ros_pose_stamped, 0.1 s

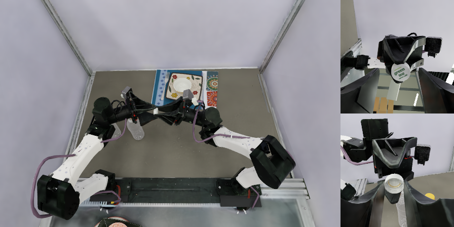R 236 50 326, 15 93 34, 99 -13 -8, 29. L 242 75 320, 36 -93 -3, 9 0 100, 63. Camera -141 -25 964, 50 4 -87, 1 -100 -4
right_pose: {position: {x: 0.2361, y: 0.0499, z: 0.3263}, orientation: {x: -0.453, y: -0.353, z: -0.600, w: 0.557}}
right_gripper: {position: 0.0286}
left_pose: {position: {x: 0.2422, y: 0.0745, z: 0.3201}, orientation: {x: 0.701, y: 0.160, z: 0.098, w: 0.688}}
left_gripper: {position: 0.0635}

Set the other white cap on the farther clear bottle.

right_pose: {position: {x: 0.2361, y: 0.0499, z: 0.3263}, orientation: {x: -0.454, y: -0.353, z: -0.600, w: 0.557}}
right_gripper: {position: 0.0223}
left_pose: {position: {x: 0.2425, y: 0.0745, z: 0.3202}, orientation: {x: 0.700, y: 0.160, z: 0.098, w: 0.689}}
left_gripper: {position: 0.0571}
